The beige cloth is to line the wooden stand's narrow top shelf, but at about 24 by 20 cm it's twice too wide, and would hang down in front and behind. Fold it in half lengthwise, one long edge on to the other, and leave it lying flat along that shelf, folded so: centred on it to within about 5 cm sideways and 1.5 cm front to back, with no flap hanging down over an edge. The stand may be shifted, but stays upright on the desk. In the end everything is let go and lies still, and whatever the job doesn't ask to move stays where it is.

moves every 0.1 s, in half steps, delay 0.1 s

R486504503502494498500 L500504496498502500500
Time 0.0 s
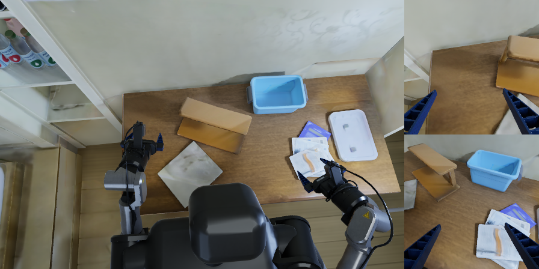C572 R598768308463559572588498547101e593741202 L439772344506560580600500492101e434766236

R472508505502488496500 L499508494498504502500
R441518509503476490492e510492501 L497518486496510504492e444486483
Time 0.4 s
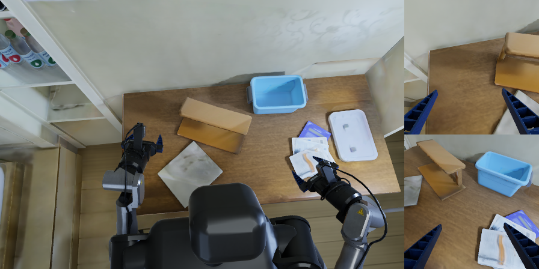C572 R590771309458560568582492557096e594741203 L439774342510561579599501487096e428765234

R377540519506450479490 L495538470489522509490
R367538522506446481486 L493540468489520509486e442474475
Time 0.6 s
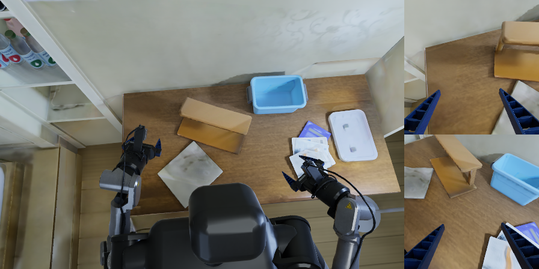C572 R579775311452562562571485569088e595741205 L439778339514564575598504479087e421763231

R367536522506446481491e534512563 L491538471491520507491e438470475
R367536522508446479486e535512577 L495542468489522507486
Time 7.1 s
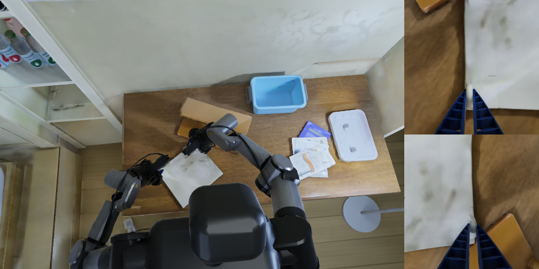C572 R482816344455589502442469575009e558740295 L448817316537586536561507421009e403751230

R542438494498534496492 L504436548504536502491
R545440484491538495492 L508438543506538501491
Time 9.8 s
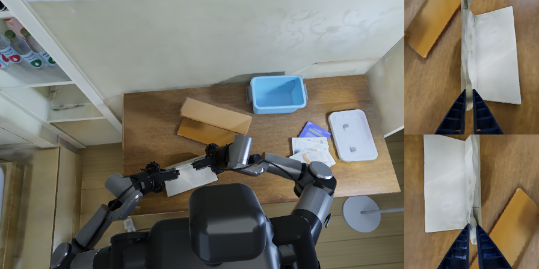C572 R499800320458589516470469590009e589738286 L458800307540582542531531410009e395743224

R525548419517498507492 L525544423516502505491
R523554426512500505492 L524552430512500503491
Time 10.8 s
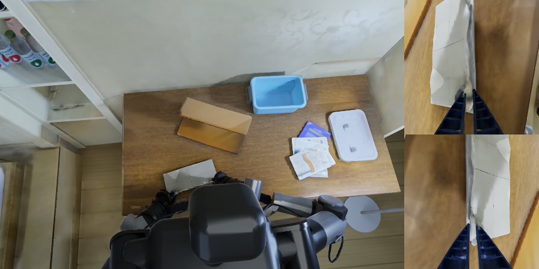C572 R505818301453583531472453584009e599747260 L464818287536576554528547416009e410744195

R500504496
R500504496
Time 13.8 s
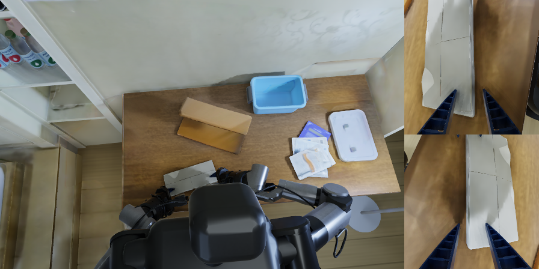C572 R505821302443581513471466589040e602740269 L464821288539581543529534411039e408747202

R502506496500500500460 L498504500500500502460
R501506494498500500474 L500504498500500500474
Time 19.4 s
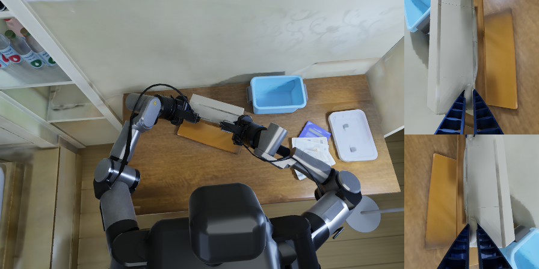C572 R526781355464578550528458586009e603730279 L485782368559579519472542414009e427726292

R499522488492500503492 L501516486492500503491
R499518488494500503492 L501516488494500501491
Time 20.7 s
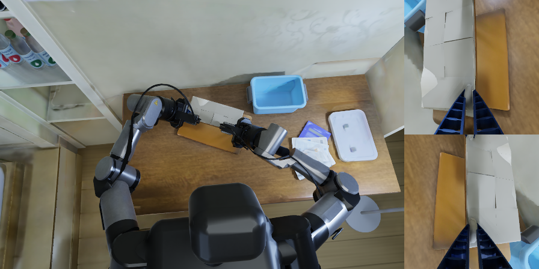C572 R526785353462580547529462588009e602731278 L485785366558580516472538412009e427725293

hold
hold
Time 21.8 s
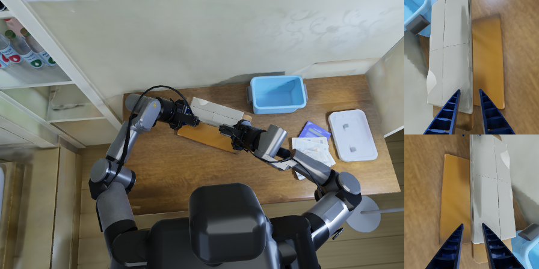C572 R525781348463581545529464589029e604730278 L484780362558580515471537412028e422724291

R515446440502500500506 L444454459502500502506
R526450431502500500507 L432456458500500502507
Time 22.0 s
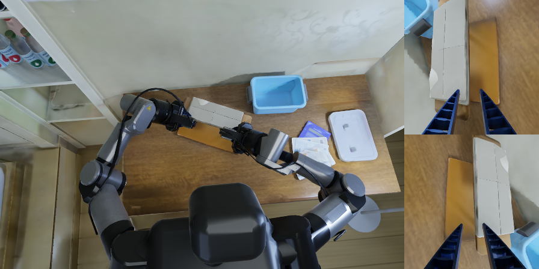C572 R526776343463581546529463588033e606727277 L480776358558580515471538412032e415722288

R530452433502500500505 L428458460
R527468447 L445466473
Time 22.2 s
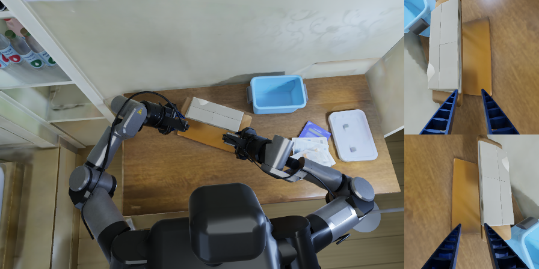C572 R528772335463581546529463588037e610724273 L473772354557581515470537412036e408721284

R519476466 L464478483
R509486485 L485488493e479480490
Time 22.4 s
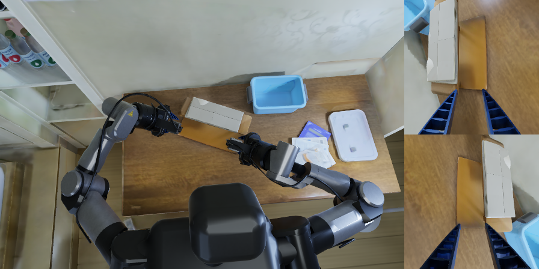C572 R531769330463581546529463588039e614720270 L468769351557581515471537412037e404719282

R502492498 L494494499e488482495
R498494502 L498498500
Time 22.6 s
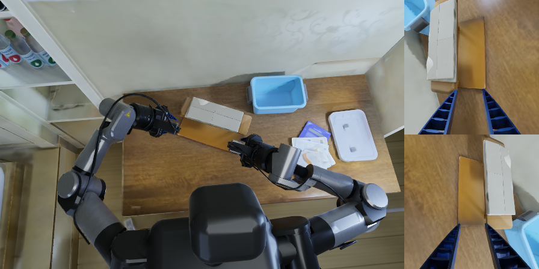C572 R532768329463581546529463588039e615719269 L467768351558580515471537412037e402718281

R498494502 L500496502
R498496502 L498496502
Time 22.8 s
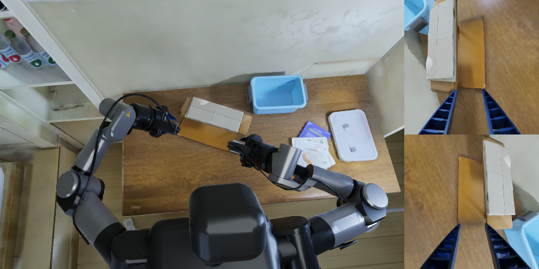C572 R532768329463581546529463588039e615719269 L467768351557581515471537412037e402717281

L498496502
hold
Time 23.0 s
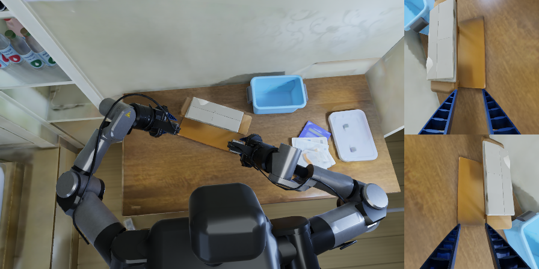C572 R532768329463581546529463588039e615719269 L467768351557581515471537412037e402717281

hold
hold
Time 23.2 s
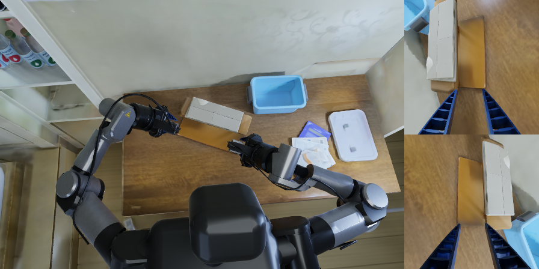C572 R532768329463581546529463588039e615719269 L467768351557581515471537412037e402717281

hold
hold
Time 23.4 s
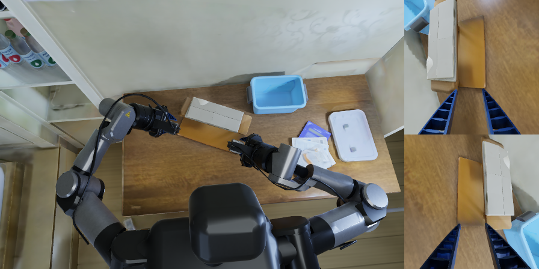C572 R532768329463581546529463588039e615719269 L467768351557581515471537412037e402717281

hold
hold
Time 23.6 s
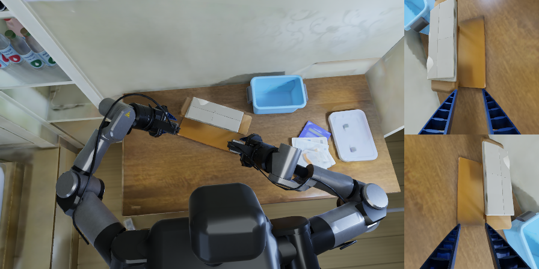C572 R532768329463581546529463588039e615719269 L467768351557581515471537412037e402717281

hold
hold
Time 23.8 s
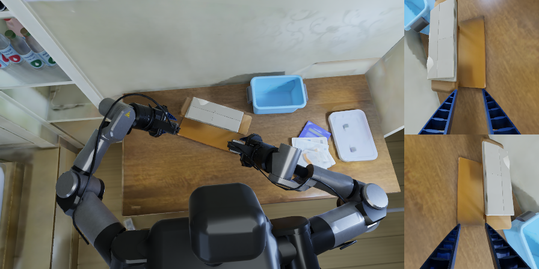C572 R532768329463581546529463588039e615719269 L467768351557581515471537412037e402717281

hold
hold
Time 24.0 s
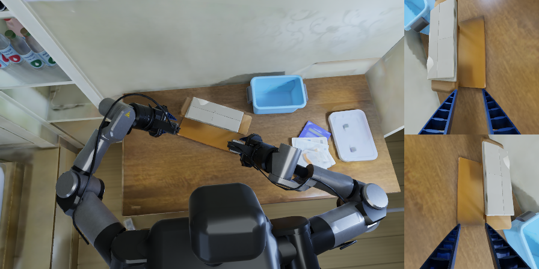C572 R531768329463581546529463588039e615719269 L467768351557581515471537412037e402717281

done
